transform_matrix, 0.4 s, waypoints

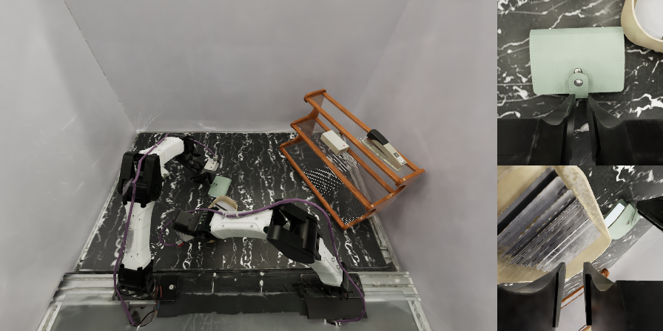R 240 88 63, 59 10 -80, 70 42 57, 21. L 404 139 32, -22 -67 -71, -96 29 1, 12. Camera -110 -20 812, 62 -2 -79, -1 -100 1
right matrix: -0.394 0.702 0.594 0.240 0.901 0.422 0.100 0.088 -0.180 0.574 -0.799 0.063; gripper: 0.021
left matrix: -0.200 -0.956 -0.216 0.404 -0.684 0.294 -0.667 0.139 0.701 0.014 -0.713 0.032; gripper: 0.012

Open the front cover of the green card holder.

right matrix: -0.394 0.703 0.592 0.240 0.901 0.421 0.101 0.088 -0.178 0.574 -0.799 0.063
left matrix: -0.208 -0.959 -0.192 0.408 -0.744 0.283 -0.606 0.144 0.635 0.017 -0.772 0.036; gripper: 0.036
